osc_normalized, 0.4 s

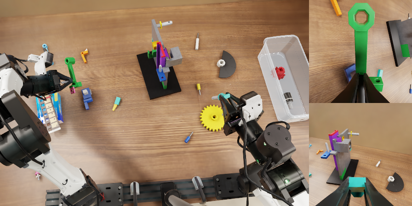R 219 -167 239, 93 34 -15, 35 -94 0, 17. L 379 318 103, 41 -61 -68, -12 -77 62, 7. Camera -41 47 891, 37 -2 -93, -8 -100 -1

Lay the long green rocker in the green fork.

[0.000, 0.000, 0.000, 0.000, 0.000, 0.000, 1.00, 0.048, -0.276, 0.016, -0.195, 0.021, -0.071, 1.00]
